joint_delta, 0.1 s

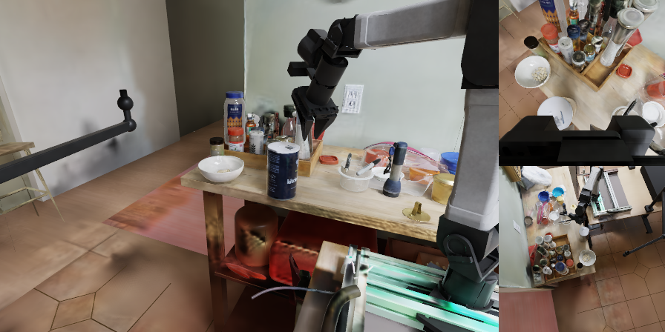R joints -6 97 92 -53 7 11, 389 -56 170, 52 -18 -84, -33 -94 0, 32. Camera -39 482 363, 73 -57 -38, -62 -79 0

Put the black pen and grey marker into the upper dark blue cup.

R455464469470589655517
